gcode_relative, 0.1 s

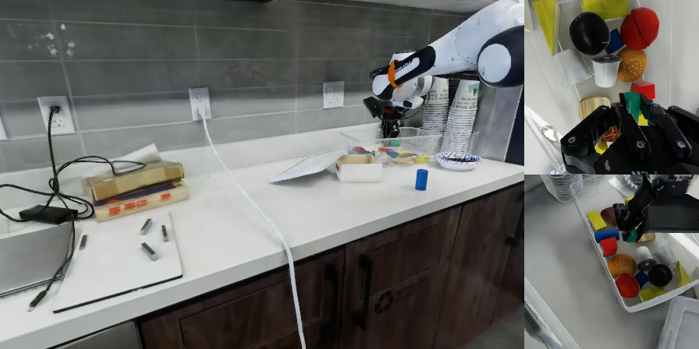R 805 -318 77, 24 -16 -96, 82 -50 29, 27. Camera 43 627 329, 85 -42 -32, -45 -89 -4

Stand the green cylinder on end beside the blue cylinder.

G91 G1 X-4.5 Y1.7 Z21.2 A2.8 B-2.2 C-0.3 S0.2
